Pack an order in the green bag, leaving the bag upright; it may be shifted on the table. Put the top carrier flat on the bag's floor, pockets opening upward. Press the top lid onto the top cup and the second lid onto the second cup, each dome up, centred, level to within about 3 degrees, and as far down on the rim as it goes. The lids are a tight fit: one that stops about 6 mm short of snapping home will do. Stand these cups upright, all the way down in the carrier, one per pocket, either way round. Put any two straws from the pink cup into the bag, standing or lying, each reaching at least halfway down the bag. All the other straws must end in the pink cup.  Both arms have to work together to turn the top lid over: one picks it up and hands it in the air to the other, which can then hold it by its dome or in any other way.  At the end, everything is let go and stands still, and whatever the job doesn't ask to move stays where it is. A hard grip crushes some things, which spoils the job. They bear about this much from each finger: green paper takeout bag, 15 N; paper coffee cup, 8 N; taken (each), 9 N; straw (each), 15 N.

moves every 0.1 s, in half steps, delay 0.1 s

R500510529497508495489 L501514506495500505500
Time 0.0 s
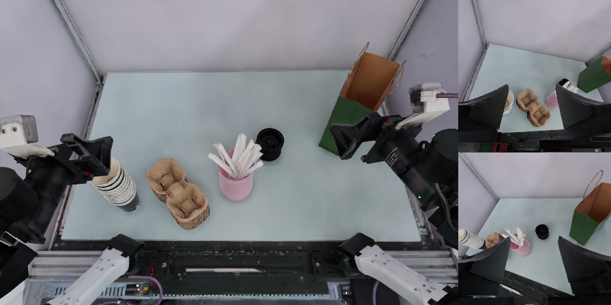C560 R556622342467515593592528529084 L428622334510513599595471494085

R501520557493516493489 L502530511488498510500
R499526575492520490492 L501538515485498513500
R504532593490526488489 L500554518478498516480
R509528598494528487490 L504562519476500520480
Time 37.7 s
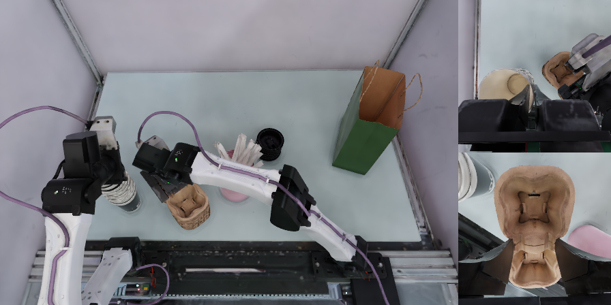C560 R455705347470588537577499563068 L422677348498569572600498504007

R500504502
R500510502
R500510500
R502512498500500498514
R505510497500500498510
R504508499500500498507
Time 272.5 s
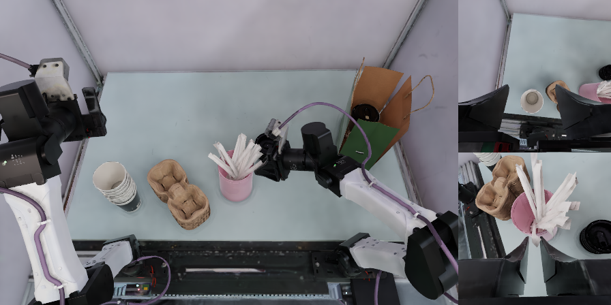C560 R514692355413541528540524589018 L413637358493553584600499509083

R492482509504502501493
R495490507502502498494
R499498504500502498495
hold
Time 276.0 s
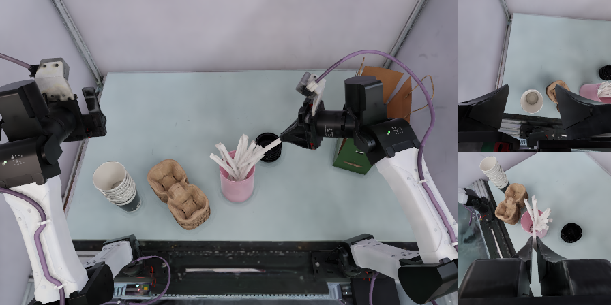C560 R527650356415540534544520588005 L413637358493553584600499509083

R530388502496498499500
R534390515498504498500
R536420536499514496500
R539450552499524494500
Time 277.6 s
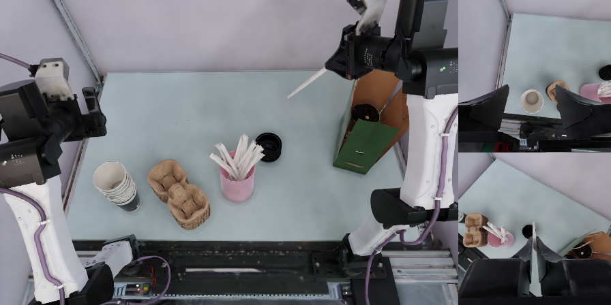C560 R552620383448545573583507555005 L413637358493553584600499509083

R561470573516540499500
R568470579518544500500
R572468579520546500500
R563464572522540500500
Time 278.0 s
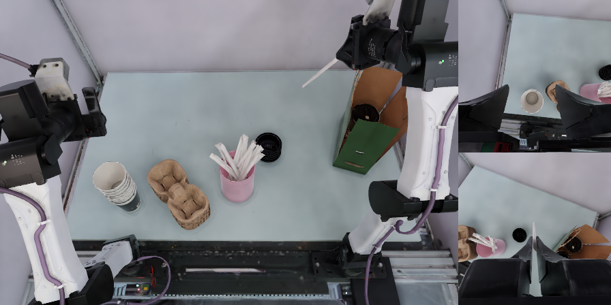C560 R560620391463546581592505539005 L413637358493553584600499509083

R568462570524542501500
R566462566524540501500
R567462564524540501500
R554470556520532500500
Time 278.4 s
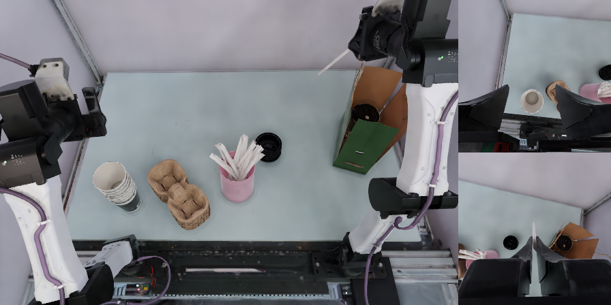C560 R568619396479542588597502523005 L413637358493553584600499509083

R549474552518528502500
R543478549516524501500
R542476545516524501500
R539474542518522502500
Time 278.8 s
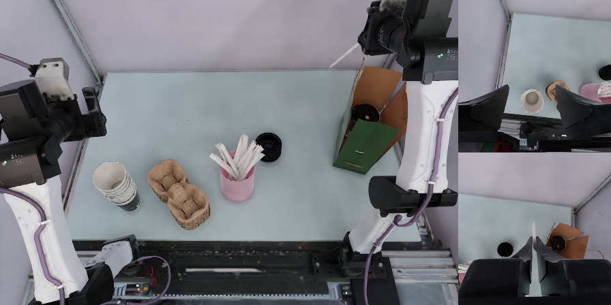C560 R574618400489541591599500511005 L413637358493553584600499509083

R535470540518518502500
R533466537520518502500
R534470535518518502500
R531470537518516502500
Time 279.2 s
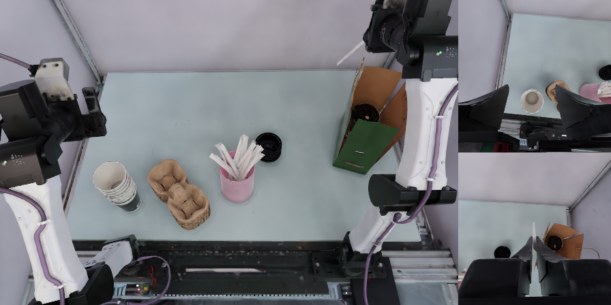C560 R577619402496540592600500504005 L413637358493553584600499509083

R526470534518514502500
R522470531518510502500
R517470528518508502500
R515470527518506502500
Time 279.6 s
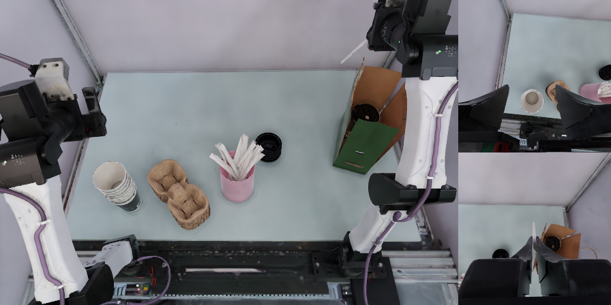C560 R579618403500539592600500500005 L413637358493553584600499509083

R513472525516506503500
R512472523516506503500
R510474520514506503500
R507478518512504500500
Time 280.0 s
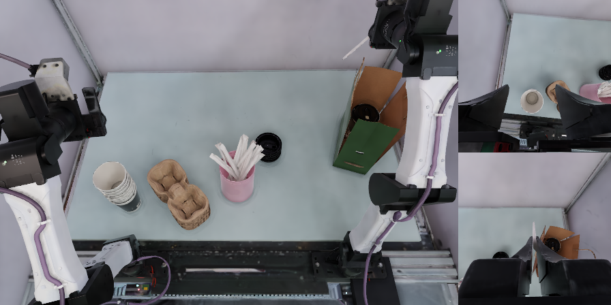C560 R580617404501536593600501499005 L413637358493553584600499509083

R504486513508502500500
R502492511
R499498506
R500504502
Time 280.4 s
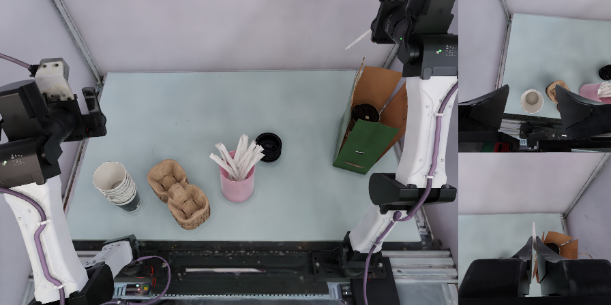C560 R581614406502532595600501497005 L413637358493553584600499509083

R498504500
R499500496
R499498494
R499498494
R499498494
R499498494
R499498494
R499498494
R527500479498514500500
R552500463496528501500
R552500463496528501500
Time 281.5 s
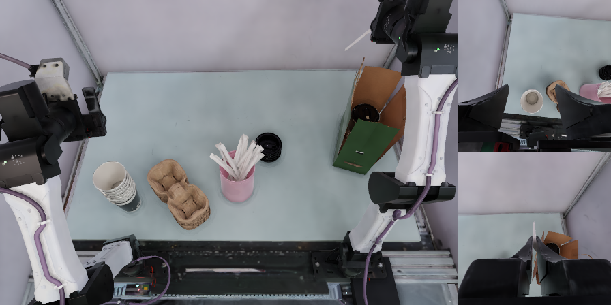C560 R582615407504532595600501495005 L413637358493553584600499509083

R565504450491536502500
R569510442489540504500
R557514448489534504500
R547528438480526508500
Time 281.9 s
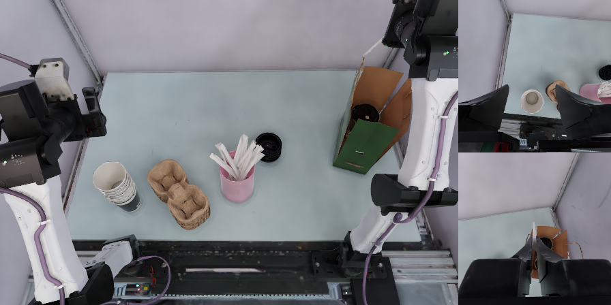C560 R591616402519535592598501479005 L413637358493553584600499509083

R533540427473518515500
R521542433475512515500
R512566447470508519500
R500592467463500521500
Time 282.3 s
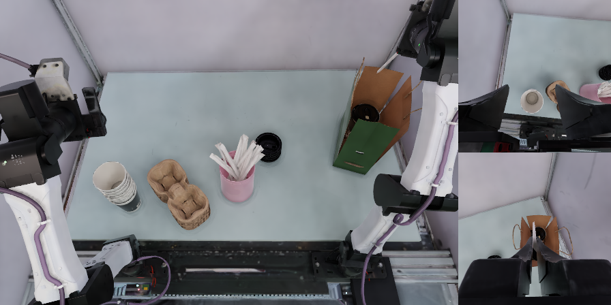C560 R598619394527543586595503469005 L413637358493553584600499509083

R495596475465498522500
R496598489469496522500
R494598501471494521500
R494594509476494520500
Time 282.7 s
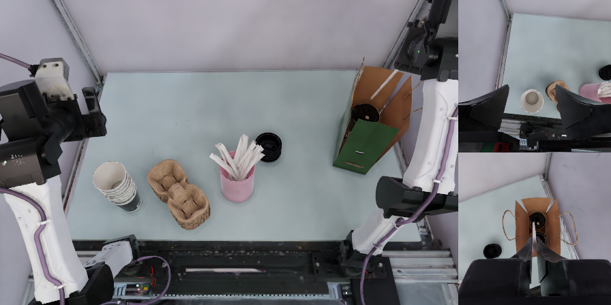C560 R599633392524560576594505466005 L413637358493553584600499509083

R495588517482494519500
R497588526486494518500
R498584528491496516500
R498576530495496513500
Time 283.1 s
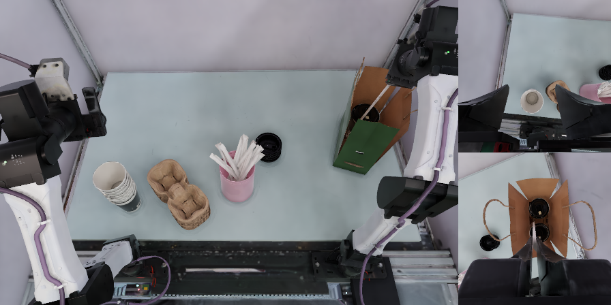C560 R600649393518572567594508466005 L413637358493553584600499509083

R498574532498496512500
R497574534498496512500
R498568530500496510500
R497562526500496508500
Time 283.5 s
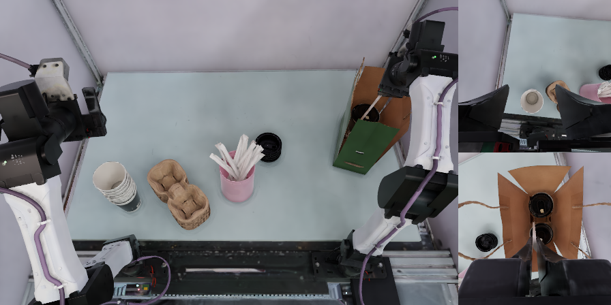C560 R600663396514577562594510466005 L413637358493553584600499509083

R496558522500496508500
R497542518501496506500
R495534515503498505500
R495528513
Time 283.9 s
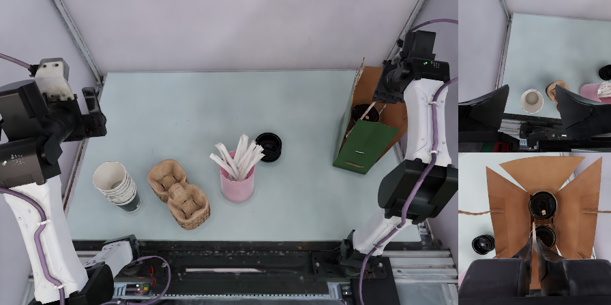C560 R601671398512579561594512467005 L413637358493553584600499509083

R494532509
R495524507
R493518507
R493516505
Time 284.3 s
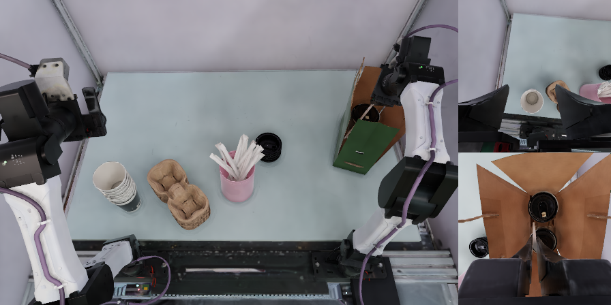C560 R601676399511579560593512467005 L413637358493553584600499509083

R491516502501498504500
R492514500
R492506500
R492506498
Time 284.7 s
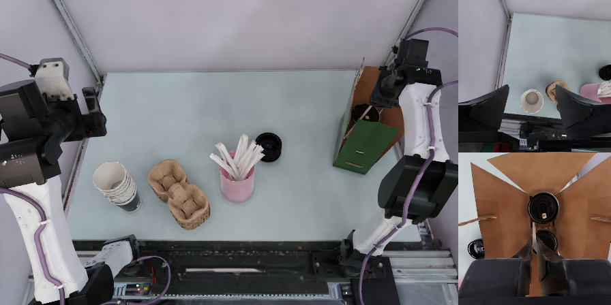C560 R601678400511579560593512467005 L413637358493553584600499509083

R492504498502498502514
R490504498501498504514
R491504496501498504511
R491502496
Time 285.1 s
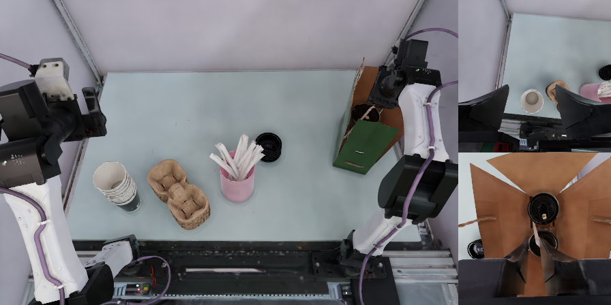C560 R601679400511579561593512467019 L413637358493553584600499509083

R493502496
R494496499
R496494499
R498494500
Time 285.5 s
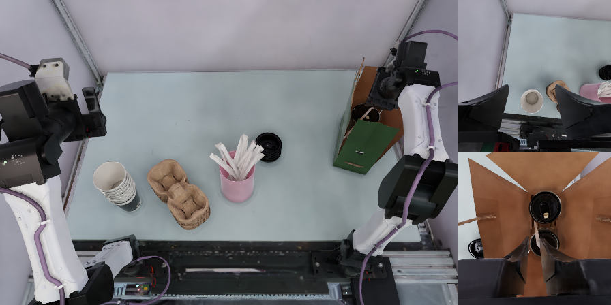C560 R600679400510579561593514467019 L413637358493553584600499509083

hold
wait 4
R501458486506500491500
R499414473511500484500
R494380446514502478500
